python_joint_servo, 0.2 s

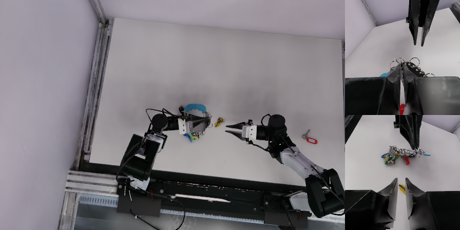R joints 25 91 36 33 -62 -39, 273 -27 133, 2 98 -17, 94 4 33, 10. L joints -14 101 25 81 65 12, 297 80 145, 18 -98 6, -94 -19 -30, 2. Camera 11 173 1369, 23 3 -97, 11 -99 0
right.servo_j([0.436, 1.586, 0.633, 0.573, -1.074, -0.672])
right.gripper.move(0.010)
left.servo_j([-0.242, 1.754, 0.438, 1.421, 1.141, 0.207])
left.gripper.move(0.002)

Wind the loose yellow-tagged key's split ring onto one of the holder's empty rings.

right.servo_j([0.468, 1.589, 0.608, 0.566, -1.036, -0.958])
right.gripper.move(0.009)
left.servo_j([-0.231, 1.779, 0.444, 1.401, 1.163, 0.208])
left.gripper.move(0.000)
